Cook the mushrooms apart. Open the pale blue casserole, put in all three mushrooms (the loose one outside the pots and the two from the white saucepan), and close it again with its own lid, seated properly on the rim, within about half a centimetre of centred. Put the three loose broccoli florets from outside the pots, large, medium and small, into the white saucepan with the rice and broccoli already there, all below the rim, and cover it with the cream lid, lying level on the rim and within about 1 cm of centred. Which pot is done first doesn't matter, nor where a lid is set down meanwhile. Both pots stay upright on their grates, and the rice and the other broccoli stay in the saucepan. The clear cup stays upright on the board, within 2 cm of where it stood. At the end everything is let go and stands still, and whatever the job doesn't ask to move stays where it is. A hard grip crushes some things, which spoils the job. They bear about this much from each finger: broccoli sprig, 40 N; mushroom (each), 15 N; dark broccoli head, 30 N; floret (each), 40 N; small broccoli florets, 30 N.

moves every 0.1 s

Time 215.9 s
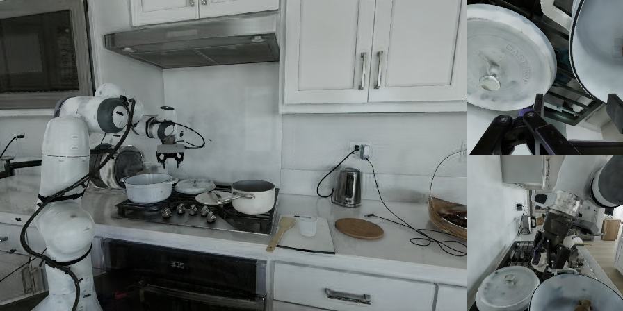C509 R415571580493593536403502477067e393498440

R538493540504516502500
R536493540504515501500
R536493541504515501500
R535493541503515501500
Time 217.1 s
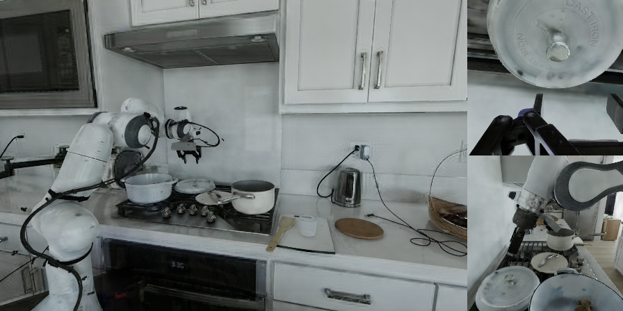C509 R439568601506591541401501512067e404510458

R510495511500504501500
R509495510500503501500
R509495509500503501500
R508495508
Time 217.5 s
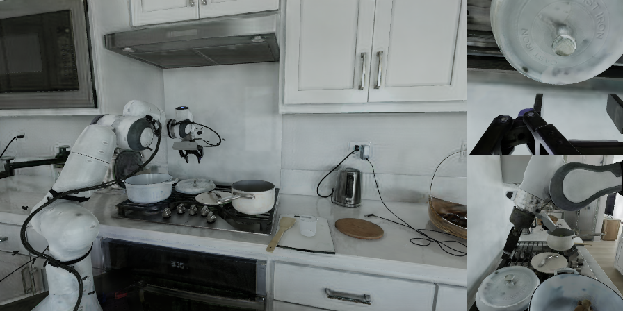C509 R441568604507591541401501516067e405512461

R506496506
R504496504
R502496503
R501496502
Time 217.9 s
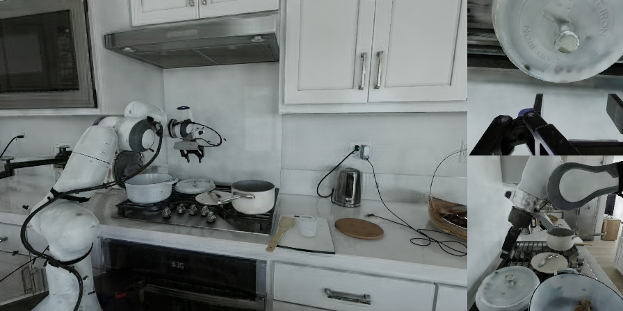C509 R442568605507591541401500516067e405513462

R501496502
R501498501
hold
hold
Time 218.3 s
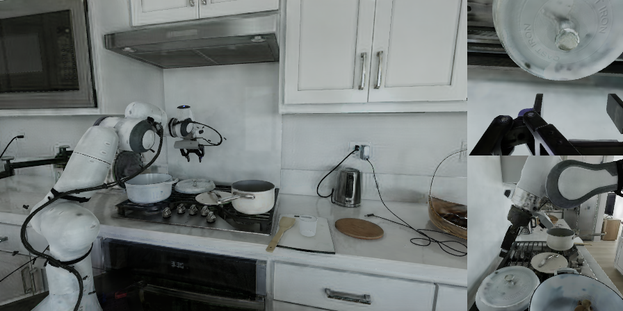C509 R443567605507591541401500517067e406514462

hold
hold
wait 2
R499514499500501500493
R499529498500501500494
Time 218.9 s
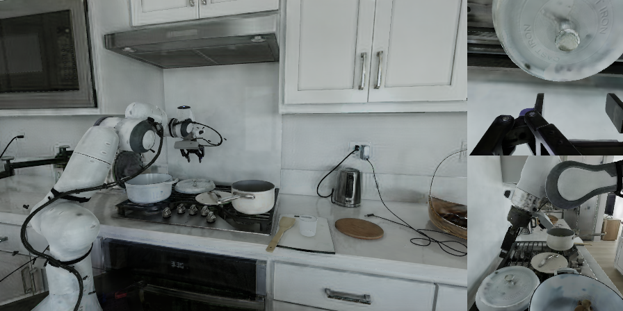C509 R443567605507591541401500517065e406514462

R498543497
R499538498
R499540498
R499540497
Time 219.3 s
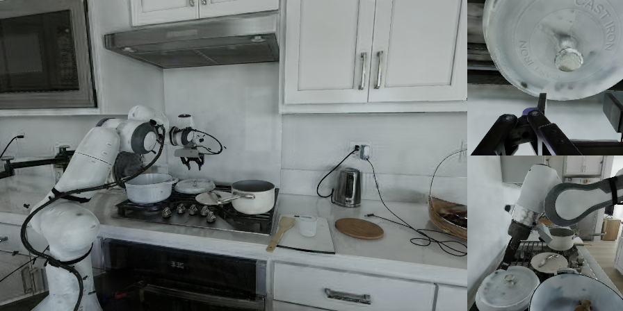C509 R442580605506592539401499517060e407515464

R499544495
R499535495
R500532497
R501529499
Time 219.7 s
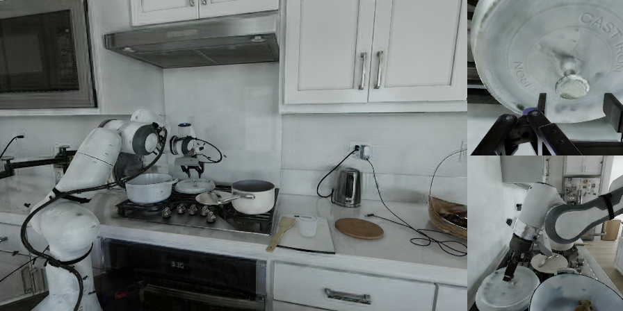C509 R442592605506592539401500517060e408517465

R501525502
R501523504
R501515503503500499460
R501508502503500499460
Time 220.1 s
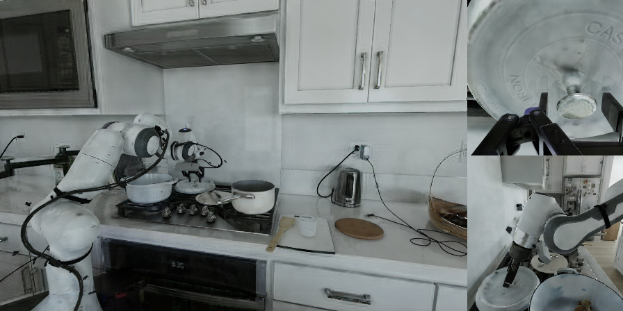C509 R442598606506592539401500517052e408519466

R501502500503501499463
R500499499502501499473
R500499499502500499483
R499499499502500499483
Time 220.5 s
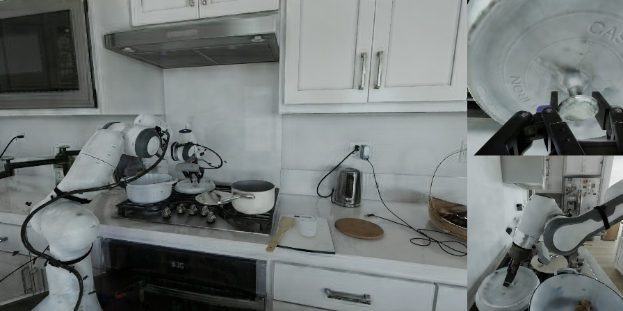C509 R443599606506592540401500517037e409519467

R499499499502500499483
R499499498
R499499497
R499499497
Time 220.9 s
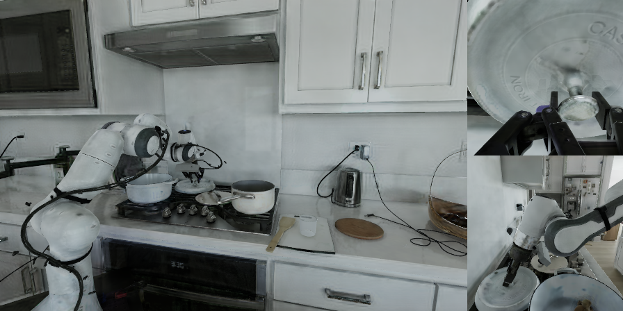C509 R443599606507591542401500517037e408519466

R499499497
R499489497
R499480497
R499460497
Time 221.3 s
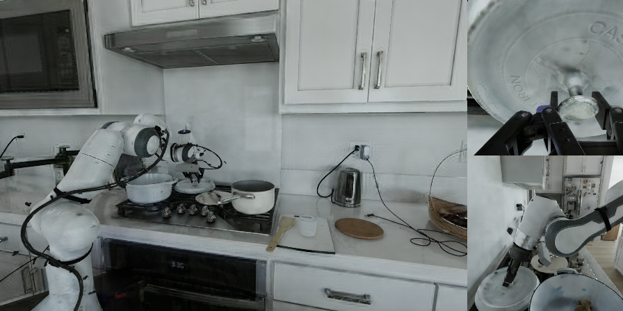C509 R443599606507591542401500517037e408519466

R499441497
R500421498
R500424501
R500415504
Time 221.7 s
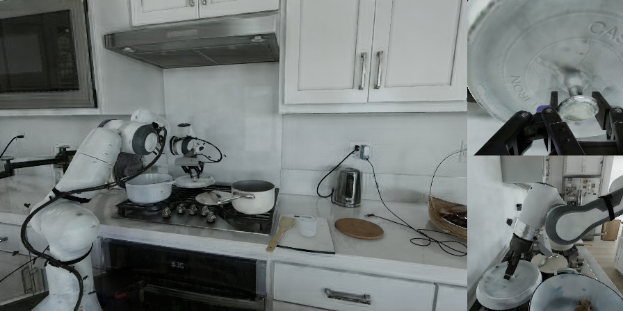C509 R443589604508592539402501517037e407516464

R499412504
R498427505
R498422506503500502490
R497438506503500502490
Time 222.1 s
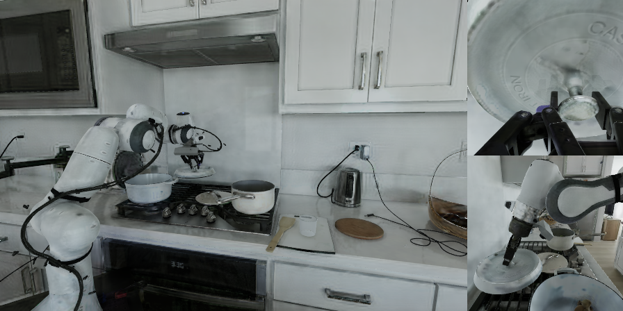C509 R443575604509592539402502518037e406514463

R497450507503500502490
R496461507503500502490
R496467506503499502490
R497469506503499502490
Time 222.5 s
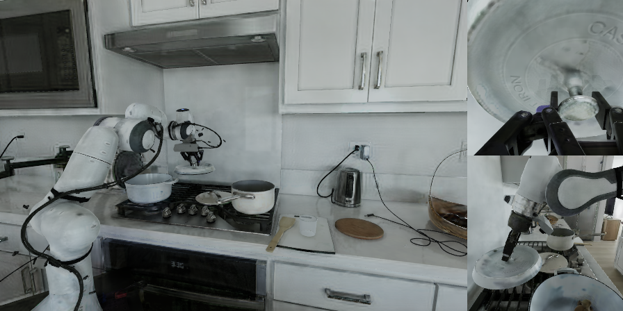C509 R443571604509592539402503518037e405514463

R498469506503499502490
R498470506503500502490
R499474506503500502490
R500481506503499501490
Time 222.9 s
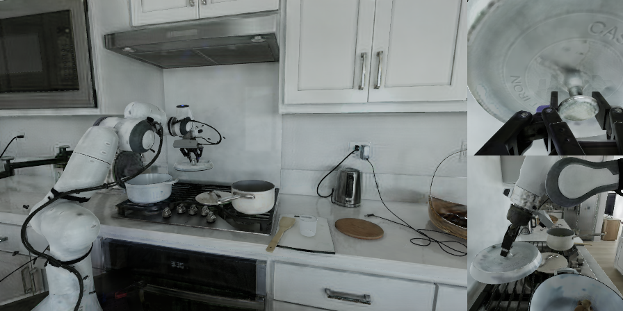C509 R442566605508592539402501518037e405514463

R501489504
R502497503
R502503501
R501504501
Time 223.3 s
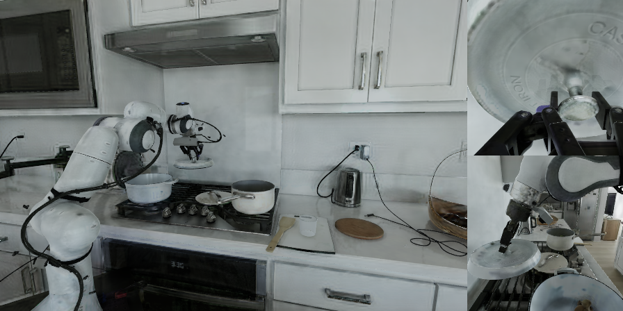C509 R442563606507591541402500517037e405514463

R501504501
R502502501
hold
hold
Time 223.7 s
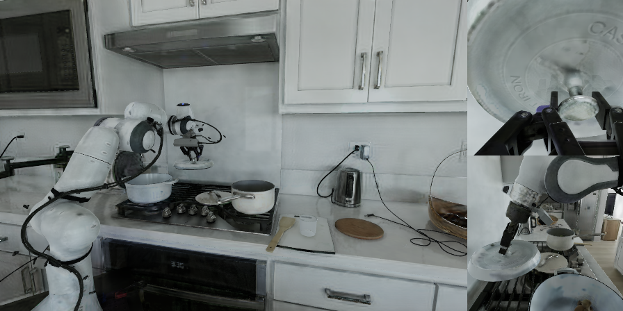C509 R442564606507591541401500517037e405514463

R501498501
R501499501
R501499500
hold
R496499498500499500490e499497497
R484495493500494501490e494490491
R464491484500488501490e488480480
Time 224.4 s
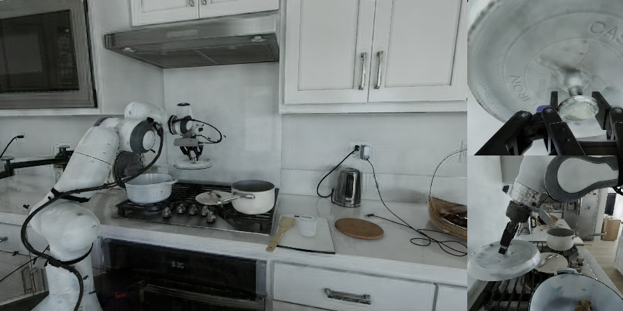C509 R442564606506591541401500515037e405515463

R443487471499481501490e479468467
R424485454498476500490e468456451
R412486436498473499490e459448437
R408491421498472498490e452446425
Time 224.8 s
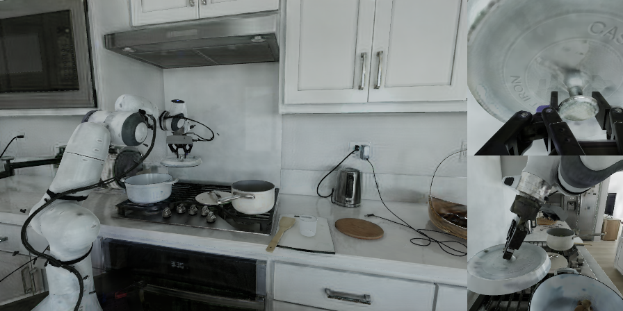C509 R424559602493590542400497491037e401508457

R412500410498472497490e448450417
R422509404499475496490e446457414
R436517404500478496490e448466416
R453521411501483496490e453475422
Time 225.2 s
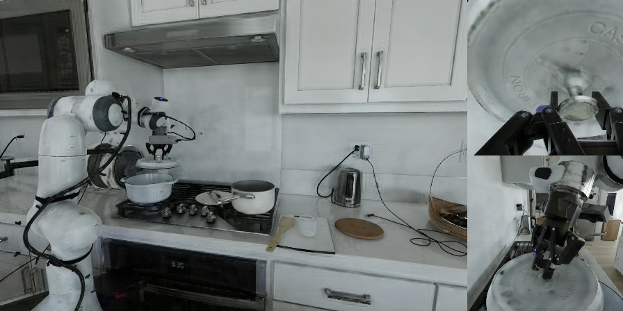C509 R394558579479591537409496458037e387496437

R470521424502488496490e460483432
R485517442502493496490e469489448
R497512461501498497490e478494465
R504507476
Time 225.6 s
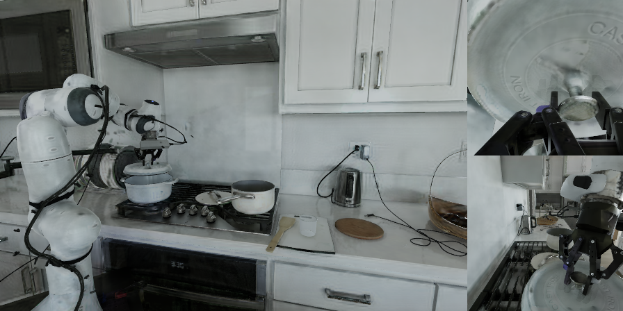C509 R386562565477591535414498448037e380492425

R507504486501502498490
R507502491502503499490
R506501492501503499490
R503500492
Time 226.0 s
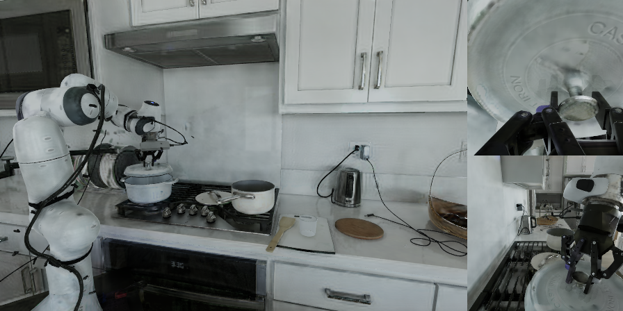C509 R388564563478591536414499449037e379492423

R501499493
R499498495
R499498498
hold
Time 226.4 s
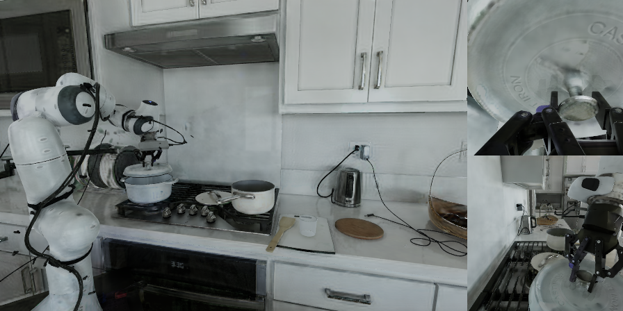C509 R388563561479591536414500450037e377492421

hold
R501501502
R501501503
R500501503
R500501503
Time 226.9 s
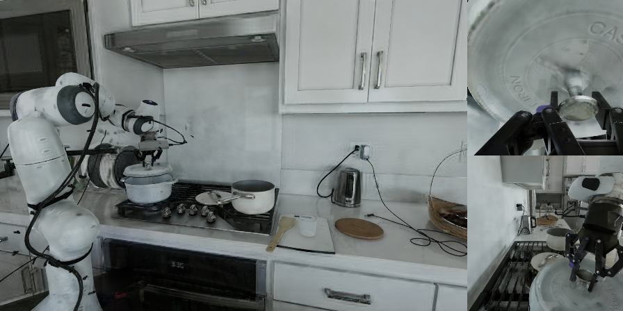C509 R388563561479591536413500450037e377492421

R500501503
R500501503
R500501503
R500507502
R500513502
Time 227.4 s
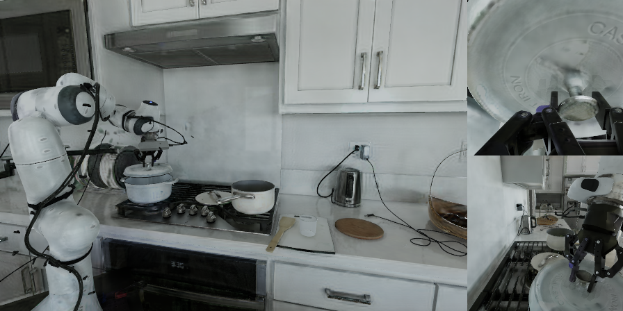C509 R388563561479591536413500451037e377492421

R500517501
R499518500
R499516499
R498511498
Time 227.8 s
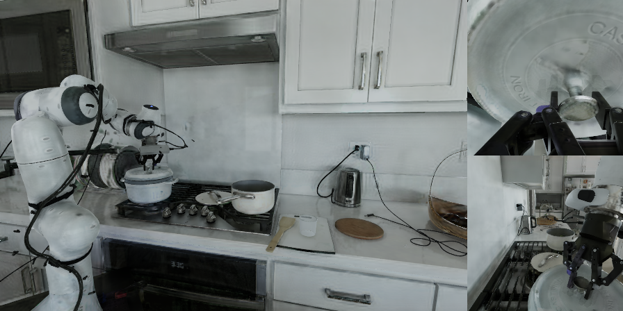C509 R389569562479591536413499451037e378492423

R498508498
R498508498
R498509498
R498510498
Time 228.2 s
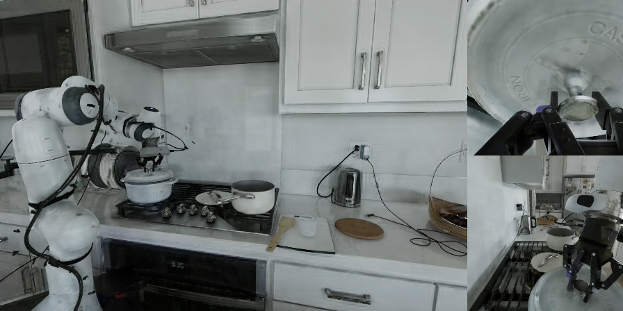C509 R389571562480591536412499452037e379492423

R498509498
R497506498
R497503498
R497501498
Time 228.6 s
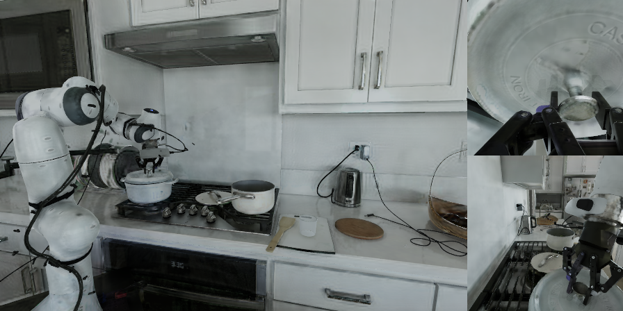C509 R389572562480591536412499452037e379492423

R498501498
R498501498
R498501498
R498501498
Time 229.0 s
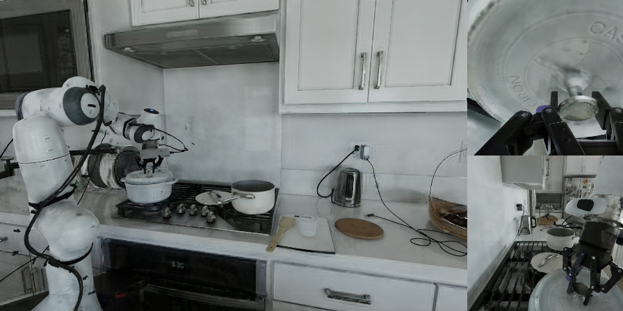C509 R389573562479591536413500451037e379492423

R498501498
R499501498
R499500498
R500500498
R500500497
R500500497
R500500497
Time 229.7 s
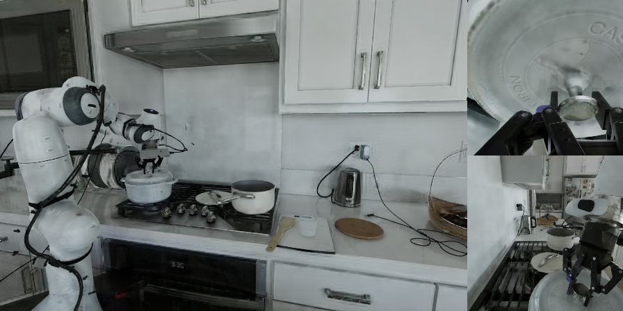C509 R388573562479591536413500450037e379492423

R500500498
R500500498500500500540
R500500498500500500540
R500500498500500500540
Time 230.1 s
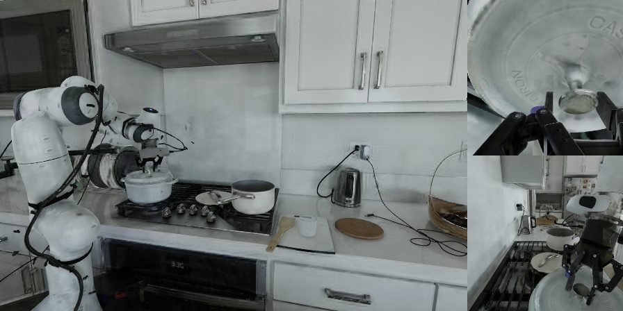C509 R388570562480590538413501451052e378492422

R500507497498499500540
R500516497497499501531
R500520497496499501521
R500517498496499501511
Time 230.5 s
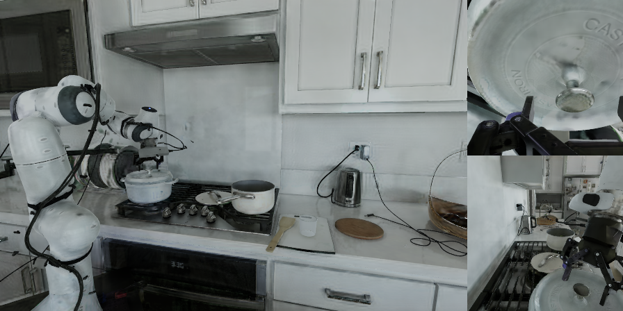C509 R388571561480590538413501451086e377492421

R501511501
R501505502
R501500502
R501497502
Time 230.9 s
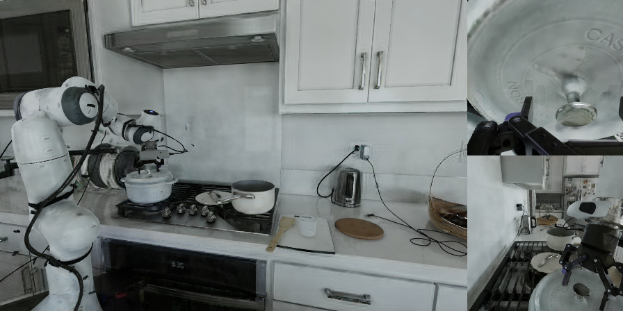C509 R388574561479591536413499450087e378492423

R501495502
R501496502
R501498501
hold
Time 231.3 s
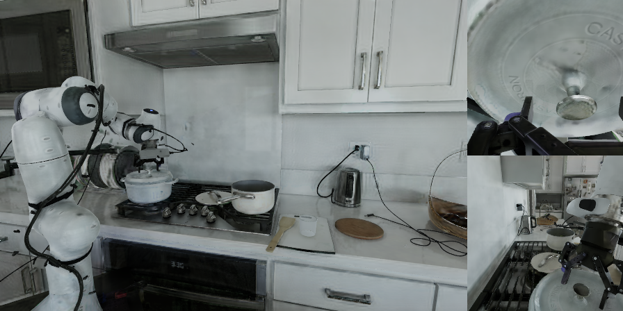C509 R388572561479591536413500450087e378492423

R503483497
R504465494
R506449492
R507439489
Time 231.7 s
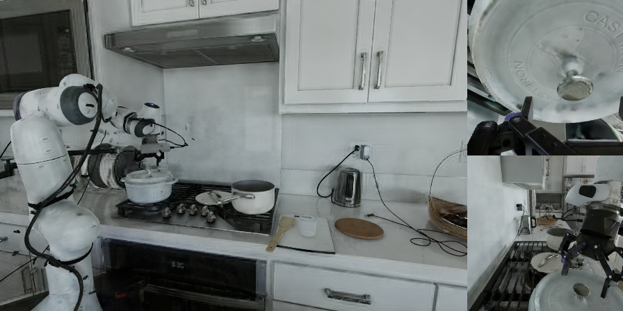C509 R389564561478591536414499448087e378492422

R505454489
R503473491
R501491493
R501500495
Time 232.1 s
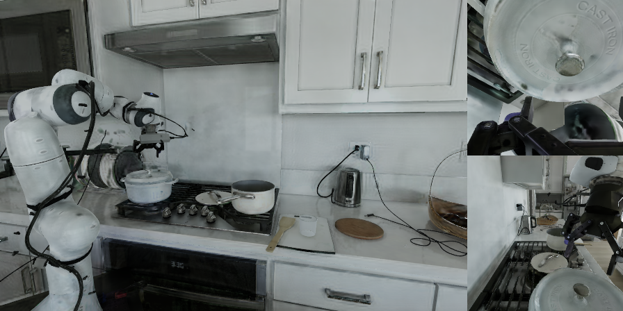C509 R390554560478591536414500448087e377492419

R501502496
R501501496
R501501497
R501501497
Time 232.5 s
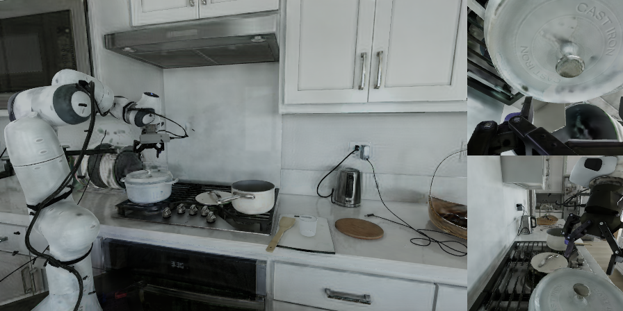C509 R390554560478591536414500449087e377492419

R500501497
R499501497
R499500497
R499500498
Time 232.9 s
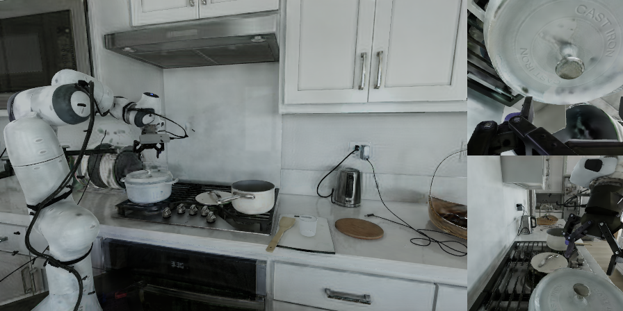C509 R390555559479591536413499450087e377492419

hold
hold
hold
hold
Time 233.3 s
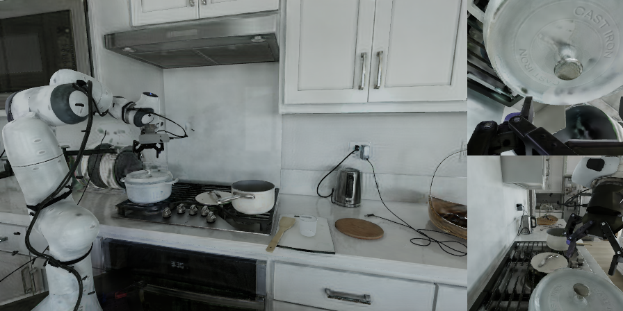C509 R390555558479591536413500450087e376492418

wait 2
R508499503e503500504
R531498509499499499500e513501515
R567497514497497497500e528503530
R606499517494495495500e546508548
R642506515491494495500e564515563
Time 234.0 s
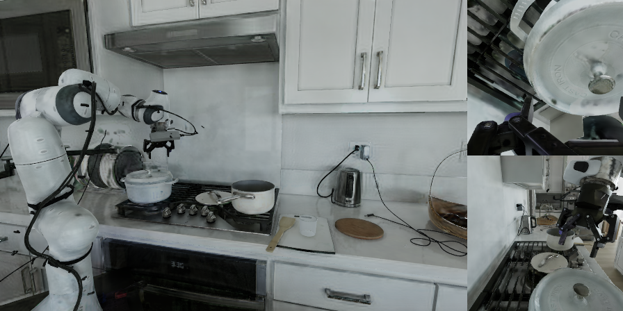C509 R410553558485593533413504451087e381492422

R610509516492495497500e554515556
R619519511490495497500e561523560
R626526499487495496500e566530558
R636528485485496495500e569536555
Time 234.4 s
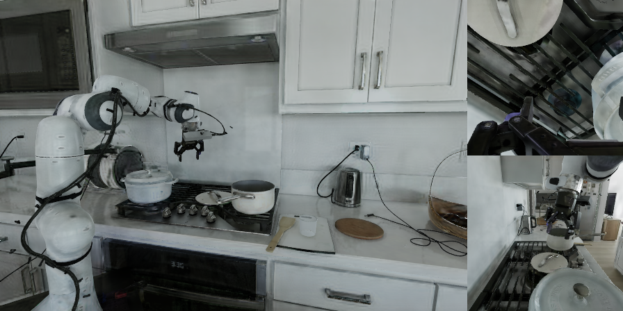C509 R449558554491597523414503450087e396496434

R600521490490497498500e554530542
R584521489491497499500e548530536
R555516495493496499500e535525529
R532509501495496499500e523519522
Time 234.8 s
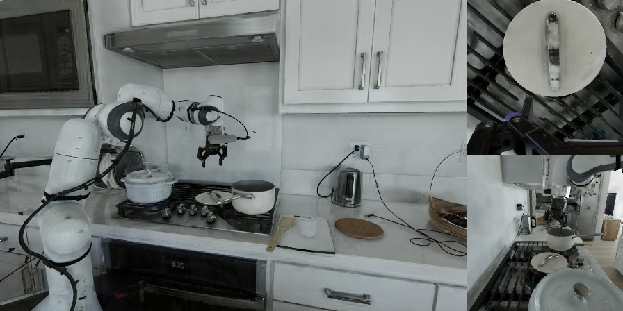C509 R475564548493599514413501450087e408502442

R515504506497496500500
R505502508498496500500
R502502508498496501500
R501503508499496501500
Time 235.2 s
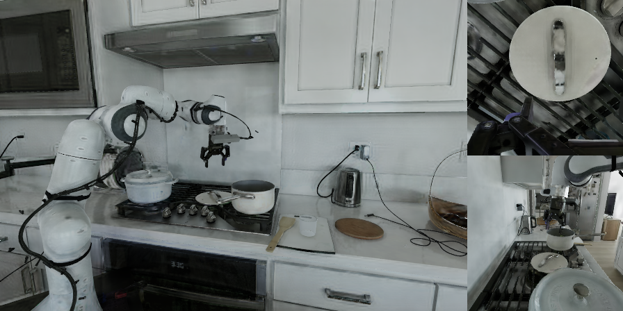C509 R478564547493599513413501450087e410504444

R501504508499496501500
R501505508
R501504506
R501502504
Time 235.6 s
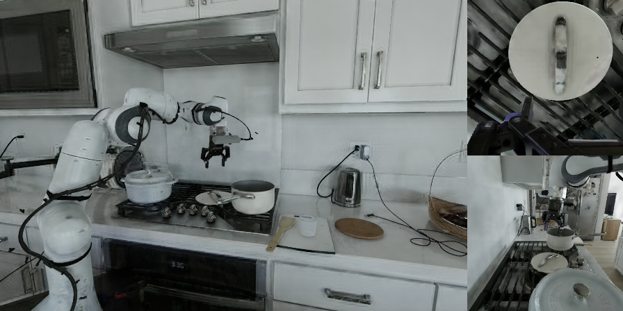C509 R478565549492599512415499447087e411505445

hold
R501498499
R500497498
R500498498
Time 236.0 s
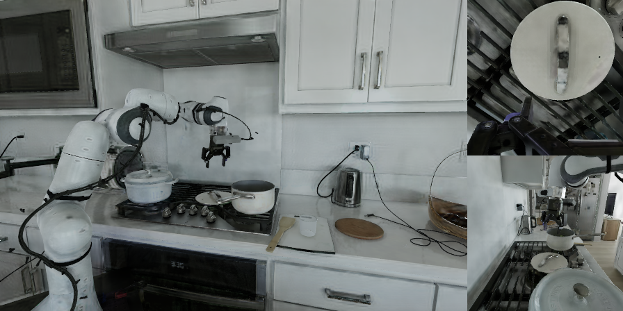C509 R478565550492599512415500447087e412506446

R499499498
R498500498
R498500498
R498500498
R498500498
R498500498
R497515500500500500460
R497530502500499500460
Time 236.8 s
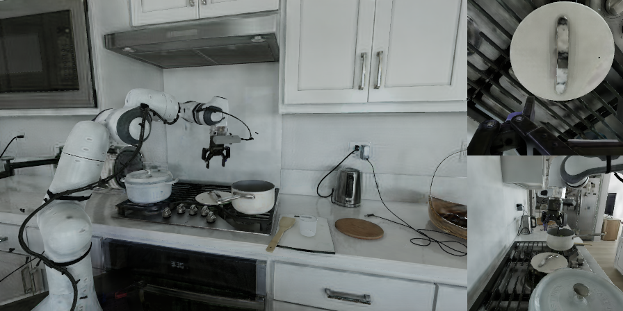C509 R478566550492599511415499447079e412506446

R496543505500499499461
R498536506501499499472
R499539507501499499482
R500541508502499498492
